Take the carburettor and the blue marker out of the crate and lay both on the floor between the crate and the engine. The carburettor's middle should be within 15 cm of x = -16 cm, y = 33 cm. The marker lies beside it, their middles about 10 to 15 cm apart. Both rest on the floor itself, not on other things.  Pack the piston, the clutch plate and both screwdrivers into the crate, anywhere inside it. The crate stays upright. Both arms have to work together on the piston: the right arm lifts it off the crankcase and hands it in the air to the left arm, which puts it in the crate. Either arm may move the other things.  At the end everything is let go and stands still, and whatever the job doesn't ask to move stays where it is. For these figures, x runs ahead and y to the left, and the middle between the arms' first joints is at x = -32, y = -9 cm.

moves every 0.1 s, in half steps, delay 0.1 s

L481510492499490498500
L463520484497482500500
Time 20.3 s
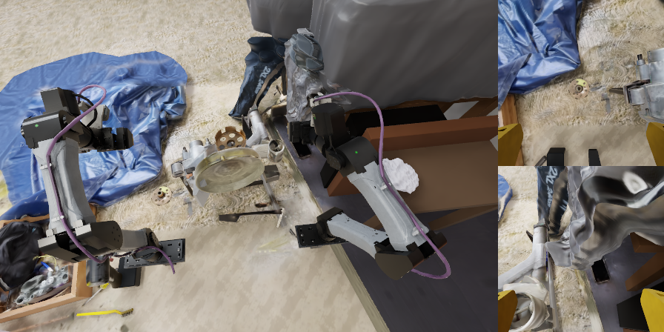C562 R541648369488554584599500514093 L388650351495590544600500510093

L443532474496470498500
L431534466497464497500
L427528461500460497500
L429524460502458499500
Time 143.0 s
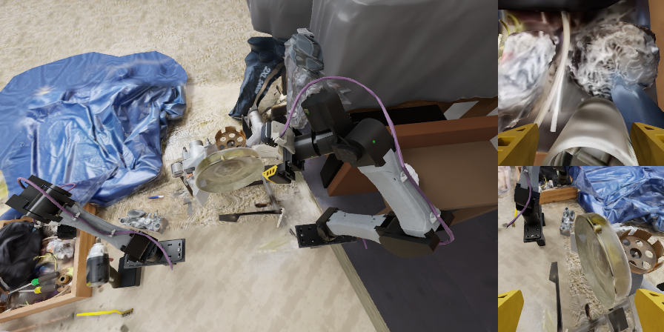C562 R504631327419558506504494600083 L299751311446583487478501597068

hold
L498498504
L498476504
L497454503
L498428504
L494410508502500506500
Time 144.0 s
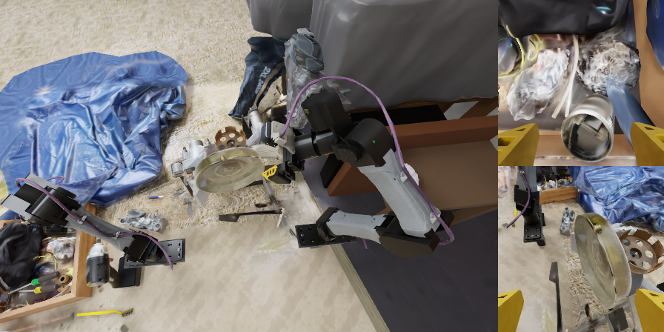C562 R504631327419558506504494600083 L301734309447584486477502597068

L519416520
L521418522
L512444524
L501466523
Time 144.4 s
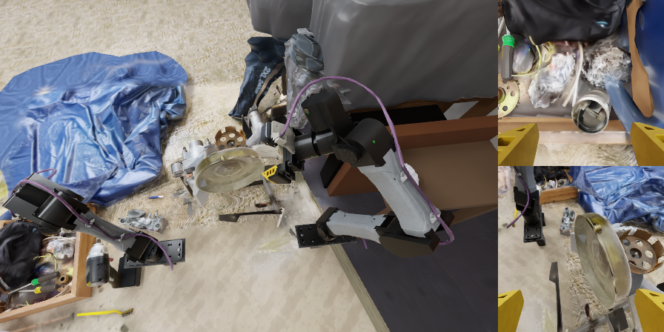C562 R504631327419558506504494600083 L305722309448584486478503597068

L492482522502500506500
L488486523504500507500
L482482525505500509500
L480482526506500511500
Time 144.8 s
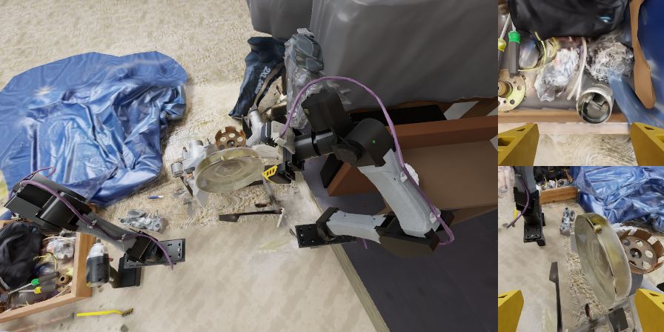C562 R504631327419558506504494600083 L307721309450585484478505597068

L481482524506500511500
L478482518506500511500
L479484512505498509500
L481488508504498507500
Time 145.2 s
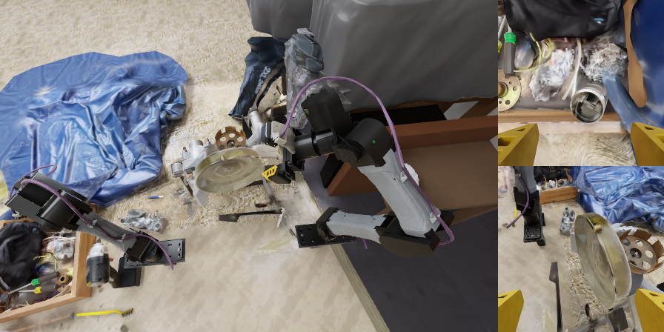C562 R504631327419558506504494600083 L307720311449585486478503597068

L487494506502500506500
L494500502
L500504500
L504506499
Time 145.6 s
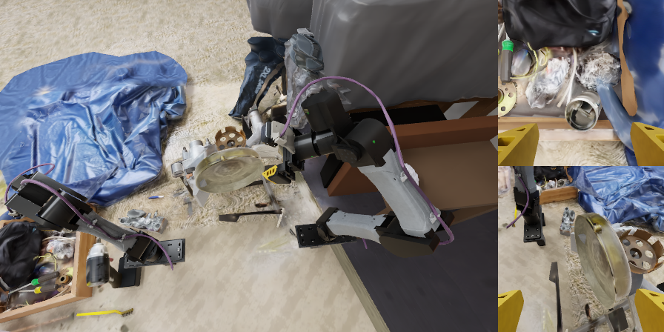C562 R504631327419558506504494600083 L304718312445583487477501597068

L504508499
L506508498
L506508498
L506508498
L506508498
L506508498
L506508498
L506508498
L506506498
L504506499
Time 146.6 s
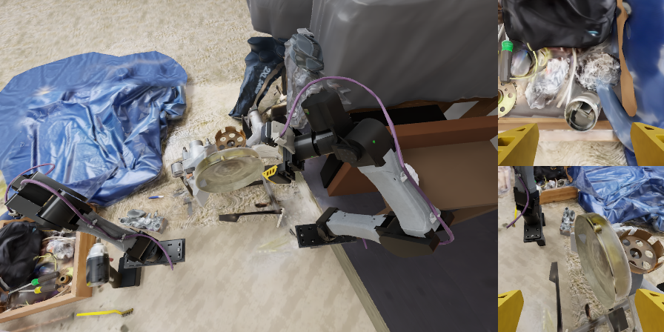C562 R504631327419558506504494600083 L304718312445583487477500597068

hold
hold
hold
hold
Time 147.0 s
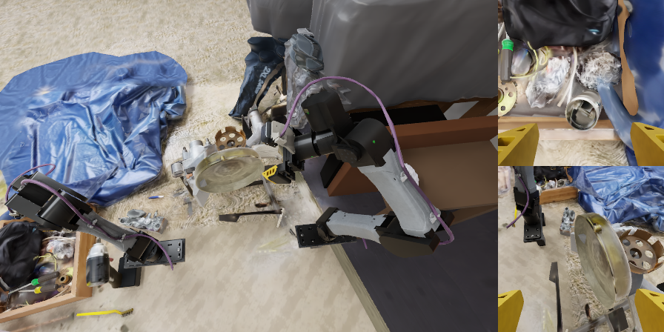C562 R504631327419558506504494600083 L305718312446583487477501597068

hold
hold
hold
hold
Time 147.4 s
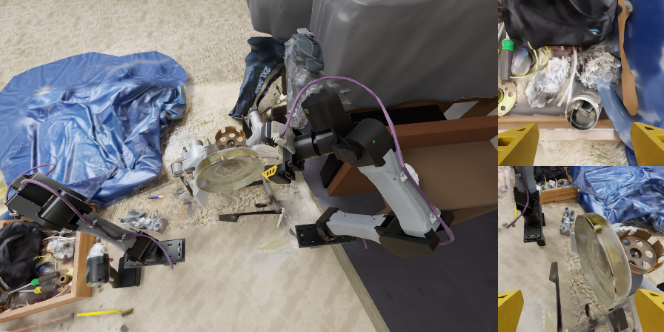C562 R504631327419558506504494600083 L305718312446583487477501597068

done
